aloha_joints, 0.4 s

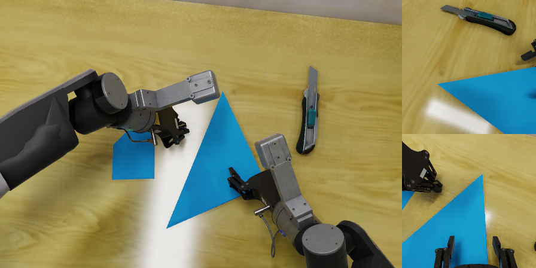R joints -9 34 -35 -121 40 44 -20, 350 -43 43, 57 42 -71, 50 -86 -10, 60. L joints -47 46 74 -93 -32 42 -33, 417 94 15, 14 -44 -89, -94 -35 2, 6. Camera 163 26 981, 25 3 -97, 12 -99 0
[-0.813, 0.799, 1.286, -1.618, -0.557, 0.737, -0.575, 0.09, -0.162, 0.585, -0.607, -2.106, 0.690, 0.762, -0.342, 0.85]

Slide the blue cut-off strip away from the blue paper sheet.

[-0.795, 0.898, 1.293, -1.587, -0.528, 0.461, -0.685, 0.10, -0.162, 0.585, -0.607, -2.106, 0.690, 0.762, -0.342, 0.85]
